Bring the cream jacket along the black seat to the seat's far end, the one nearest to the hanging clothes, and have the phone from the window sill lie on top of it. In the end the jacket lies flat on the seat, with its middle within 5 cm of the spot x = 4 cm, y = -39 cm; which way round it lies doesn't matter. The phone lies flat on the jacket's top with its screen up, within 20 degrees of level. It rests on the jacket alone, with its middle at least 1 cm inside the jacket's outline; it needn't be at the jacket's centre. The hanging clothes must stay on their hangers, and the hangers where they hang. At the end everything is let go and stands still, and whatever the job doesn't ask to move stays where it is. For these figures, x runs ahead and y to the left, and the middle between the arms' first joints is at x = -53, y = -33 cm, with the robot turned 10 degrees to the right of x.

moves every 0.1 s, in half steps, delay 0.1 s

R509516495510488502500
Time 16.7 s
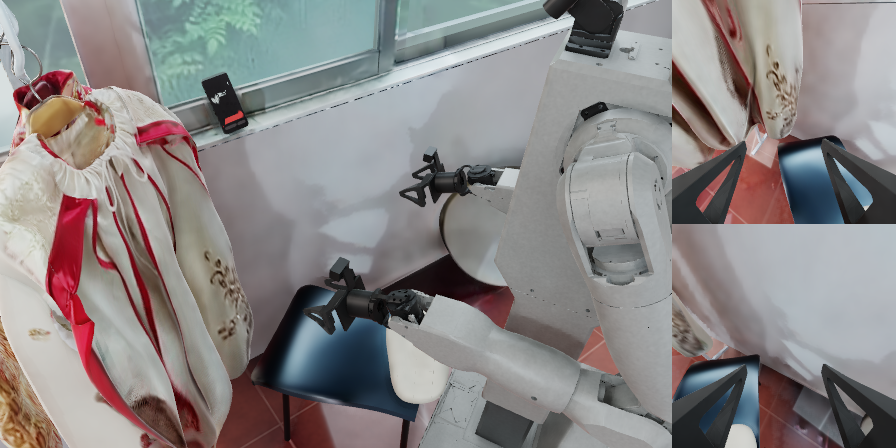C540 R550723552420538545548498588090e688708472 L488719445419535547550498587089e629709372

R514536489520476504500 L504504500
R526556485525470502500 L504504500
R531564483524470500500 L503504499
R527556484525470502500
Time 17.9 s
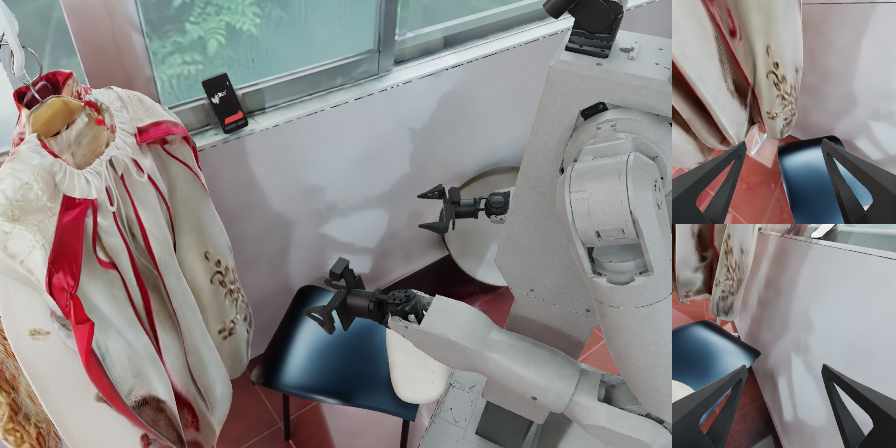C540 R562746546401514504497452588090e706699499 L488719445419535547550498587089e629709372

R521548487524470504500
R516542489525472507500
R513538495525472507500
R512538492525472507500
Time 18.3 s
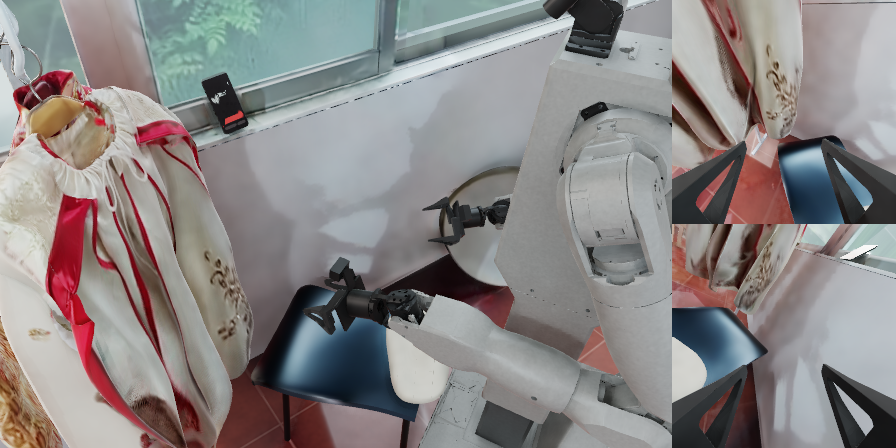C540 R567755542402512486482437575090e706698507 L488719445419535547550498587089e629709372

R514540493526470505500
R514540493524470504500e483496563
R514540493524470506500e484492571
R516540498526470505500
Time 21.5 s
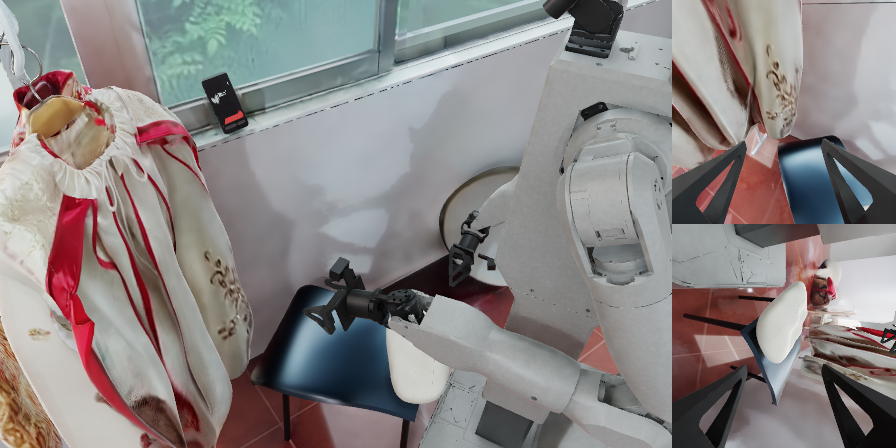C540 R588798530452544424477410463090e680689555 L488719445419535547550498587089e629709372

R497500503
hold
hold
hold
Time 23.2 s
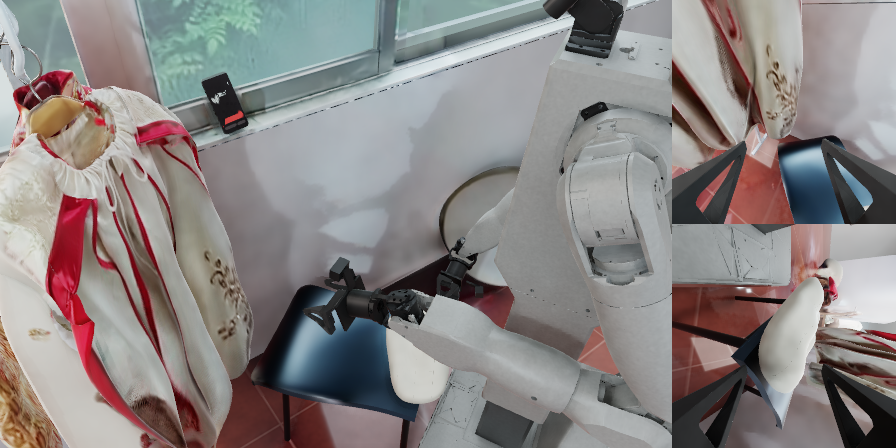C540 R579814514453543423477410464090e666702544 L488719445419535547550498587089e629709372

R490500487
R494500493
R495500496
R496506498499500502460e489500506
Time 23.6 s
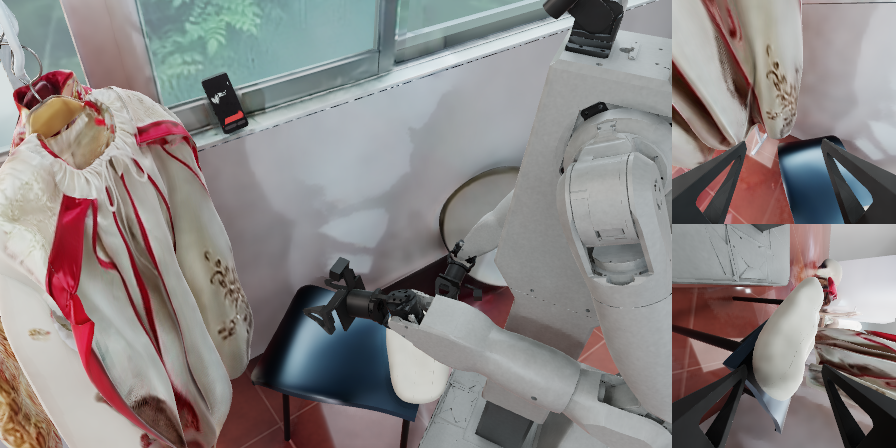C540 R578814512453543423477410464090e665702543 L488719445419535547550498587089e629709372

R495510496499500502460e483502503
R492510499500500500460
R491506496499500502460
R492502494499500502462
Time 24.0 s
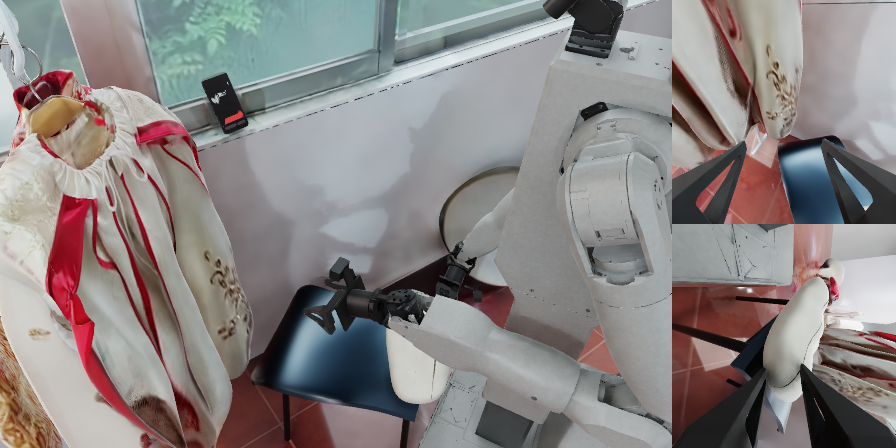C540 R578817514453544424476410463024e663703543 L488719445419535547550498587089e629709372

R489496491497500503477
R489494486497500503491
R488494488497500503491
R488494488499500502491
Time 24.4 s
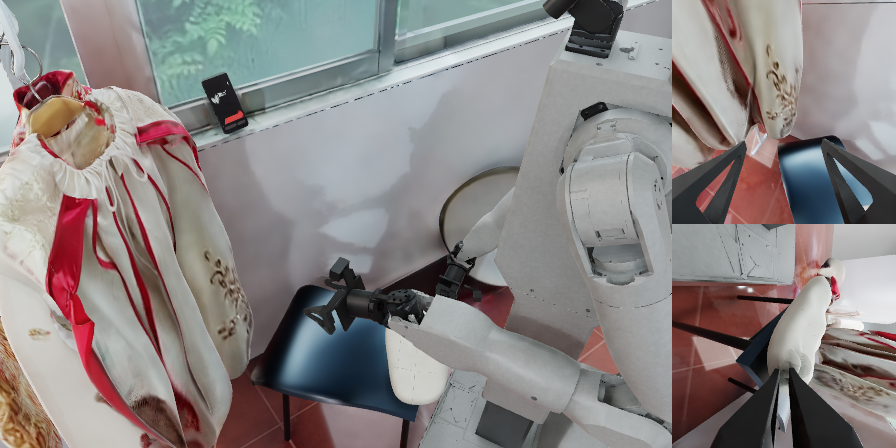C540 R578817514453544424477410463010e662703543 L488719445419535547550498587089e629709372

R488494488
R490492489
R494494493
R499496497
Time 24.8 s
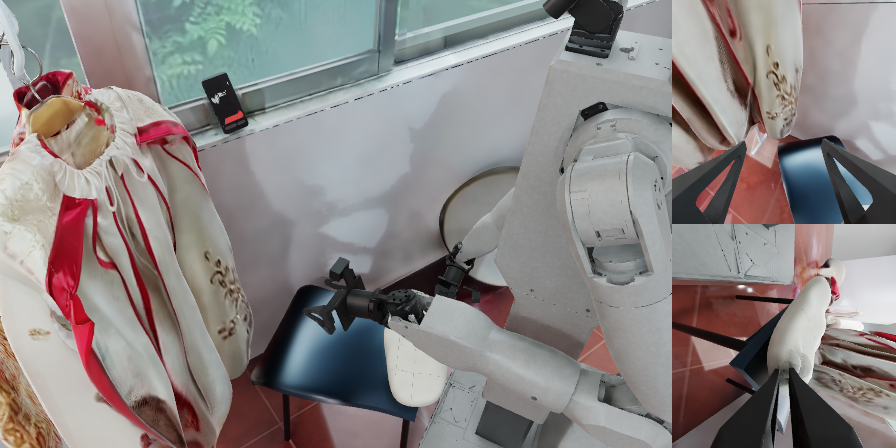C540 R577817513453544424477410463010e662703543 L488719445419535547550498587089e629709372

hold
hold
hold
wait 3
R514502504500516500491
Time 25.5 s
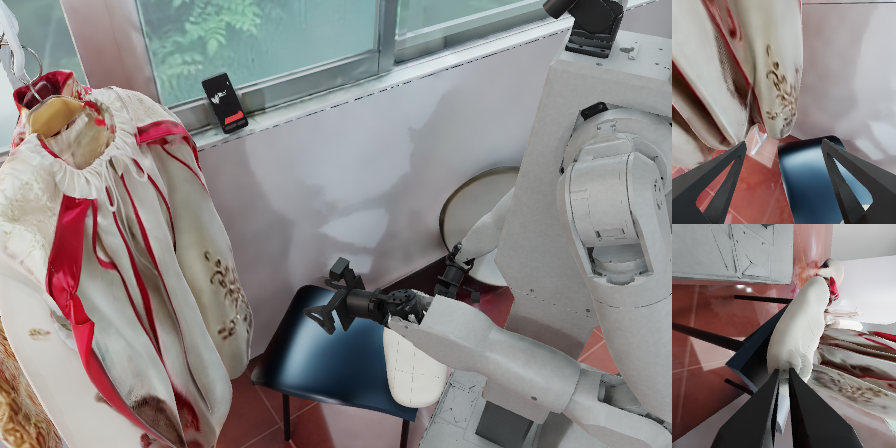C540 R577816512452543423477410463010e664703542 L488719445419535547550498587089e629709372

R526504505501532498491
R541506501502542496491
R562516493501540492491
R565520492501538492491
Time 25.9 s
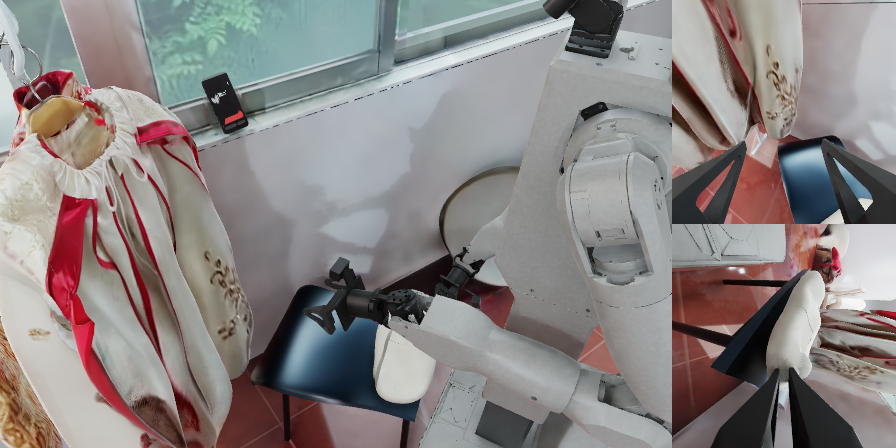C540 R576814512434542438470409470010e673702539 L488719445419535547550498587089e629709372

R555518489503538493491
R543516486503540493491
R536512479503540493491
R529514474503540493491
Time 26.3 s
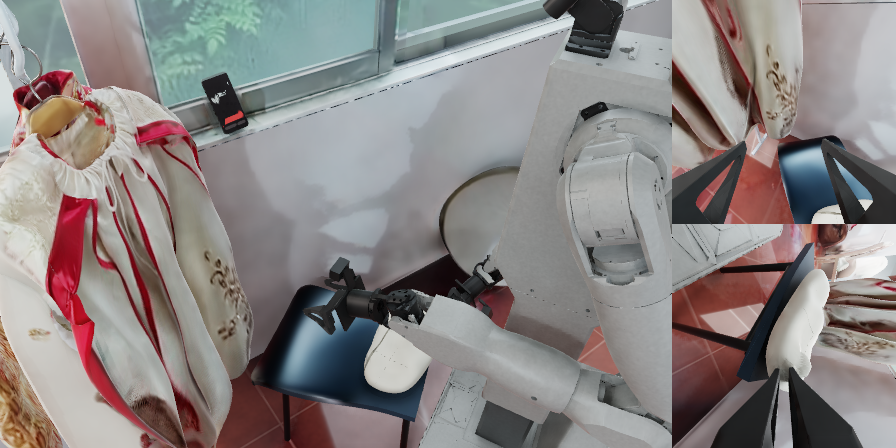C540 R582815510421545459461411478010e685701531 L488719445419535547550498587089e629709372

R524512467501540494491
R516514463500540491491
R510512463501540492491
R497510462501540492491
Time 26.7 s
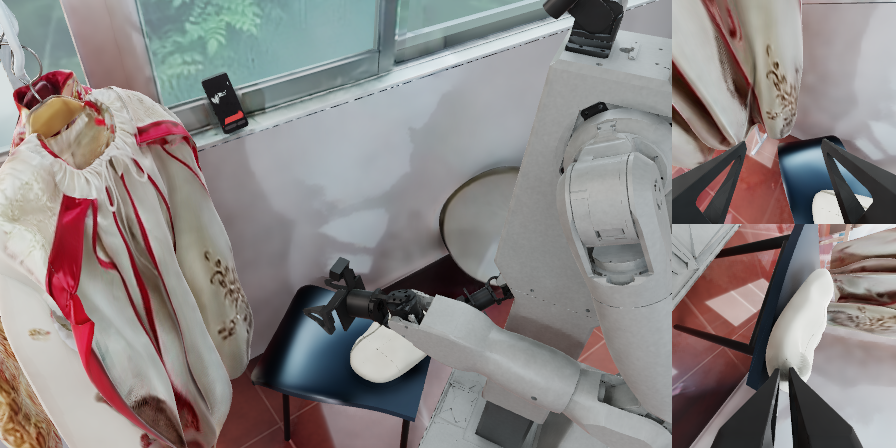C540 R582816504414547482454412489010e692703519 L488719445419535547550498587089e629709372

R490512458500540491491
R472512459499540493491
R454510460499540493491
R468508473498524495491
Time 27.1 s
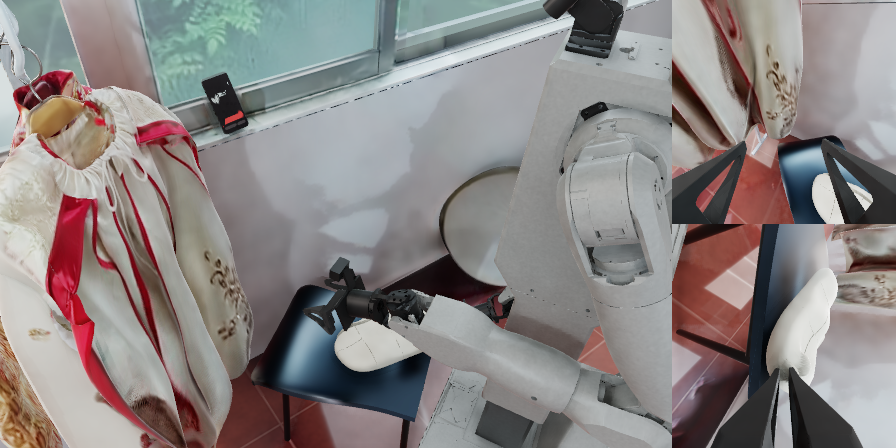C540 R576817498414550507450414503010e692706506 L488719445419535547550498587089e629709372

R461508479499514497491
R450510489500510496491
R434508495502512496491
R415504499501510498491
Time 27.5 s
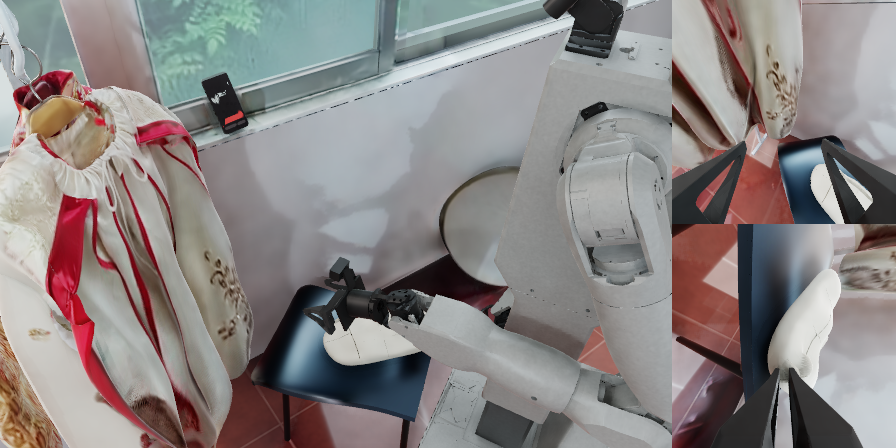C540 R569818494416552516449415508010e686710497 L488719445419535547550498587089e629709372

R405498508500506500491
R411498513500504500491
R414498517
R415498515502502501491
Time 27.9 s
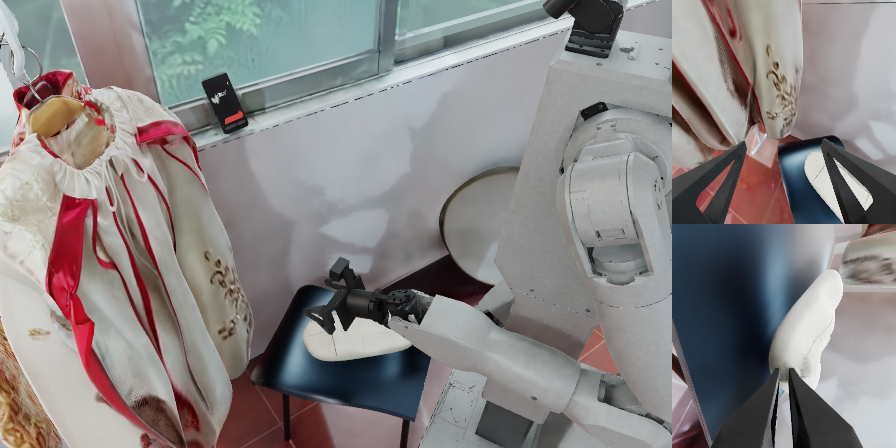C540 R553818495417552519449415511010e676714494 L488719445419535547550498587089e629709372

R421498515
R442498512
R454498510
R461502509501500498491
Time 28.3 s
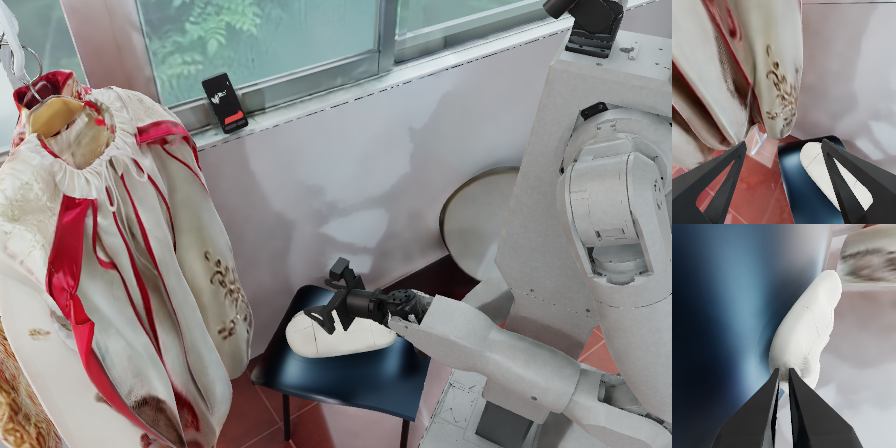C540 R542818496417552520450414512010e667716493 L488719445419535547550498587089e629709372

R461502509
R461498509
R465498509
R473500508
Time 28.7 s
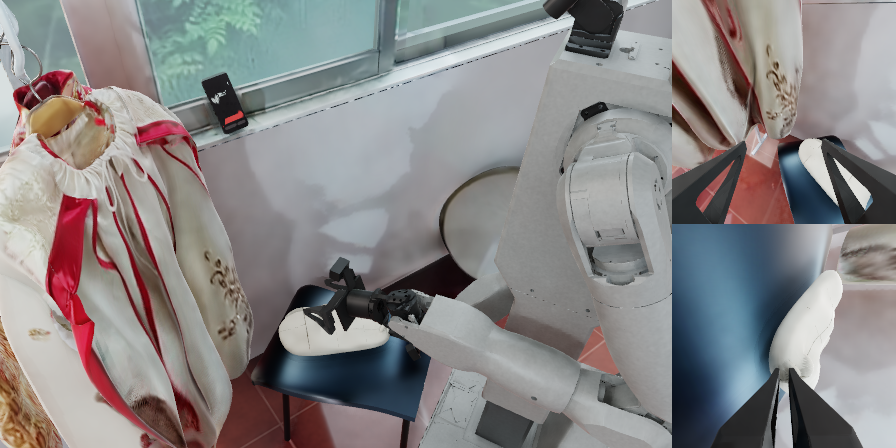C540 R537818497417552521449415512010e663717492 L488719445419535547550498587089e629709372

R476502505
R478502506
R476500505
R476500505
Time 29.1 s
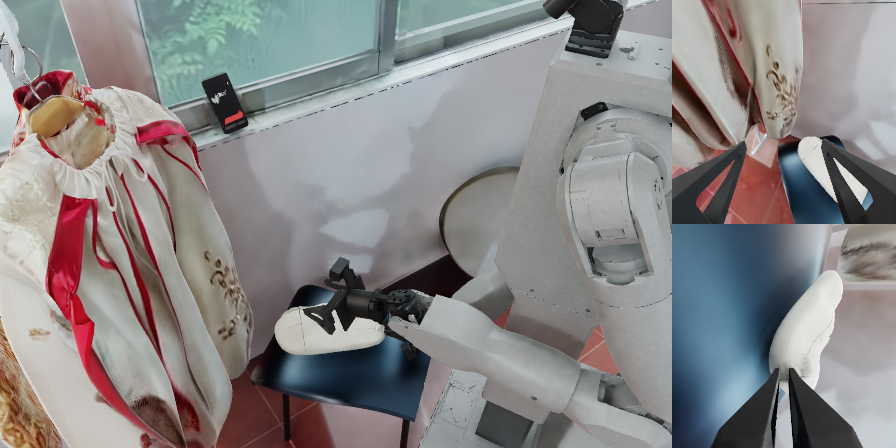C540 R534818498417552521450414512010e660717492 L488719445419535547550498587089e629709372

R482500505
R489500504
R492502503
R494502504
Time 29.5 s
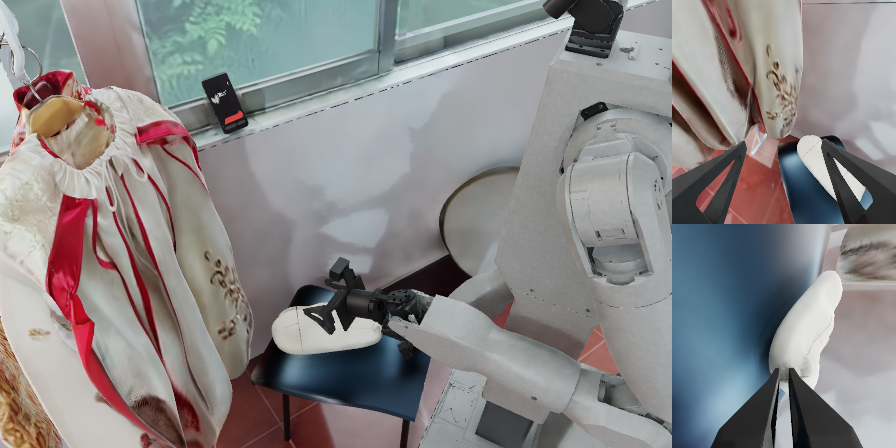C540 R533818498417552521450415512010e659718492 L488719445419535547550498587089e629709372

R494502504
R494500504
R494500504
R497500503
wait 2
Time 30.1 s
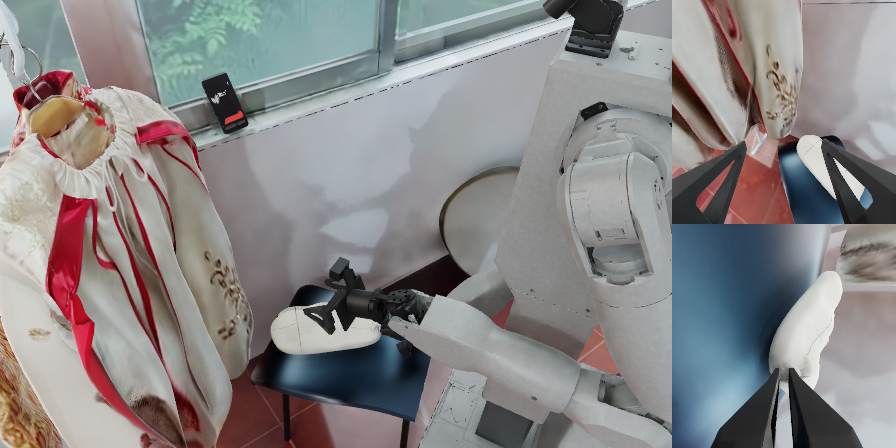C540 R532818498417552520449415512010e658718493 L488719445419535547550498587089e629709372

hold
R498500490500496500491
R496500481500490500491
R492500468500484500491
R492500464500484500491
R495500463497486501491
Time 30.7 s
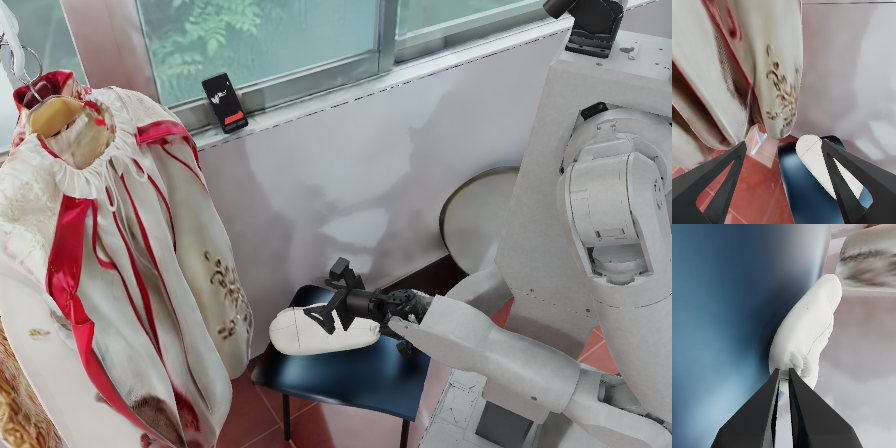C540 R530818497416552517449414508010e657718494 L488719445419535547550498587089e629709372

R499502462497490501491
R501504463498492499491
R501502463498492499491
R500502461498492499491
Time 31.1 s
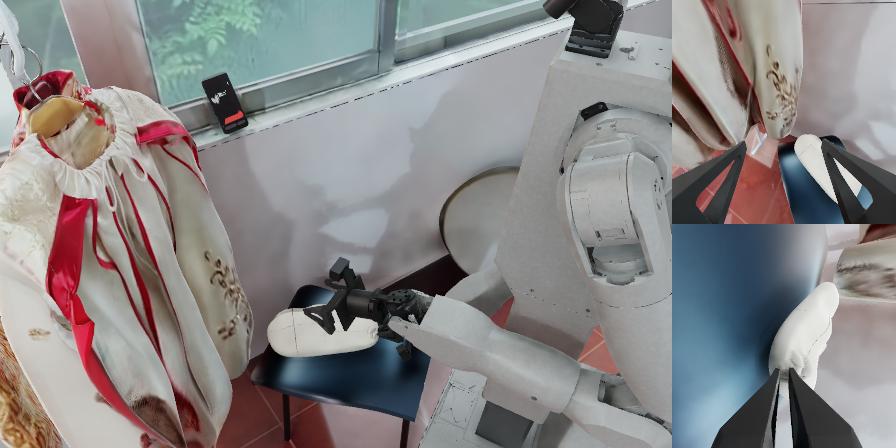C540 R529818494415551514449414506010e657718494 L488719445419535547550498587089e629709372

R502502466498494499491
R502504466498494499491
R502504466498494499491
R501502468497494501491
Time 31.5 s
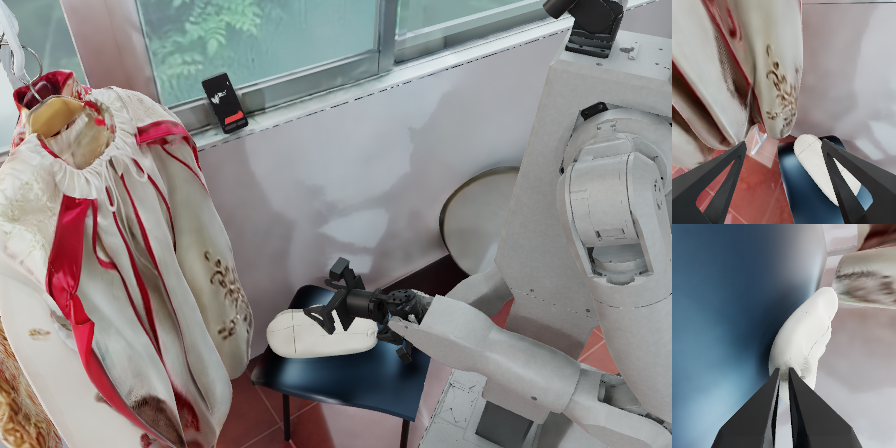C540 R529818492415552513449414505010e656718494 L488719445419535547550498587089e629709372

R503502473
R506504476
R505502478
R505502478
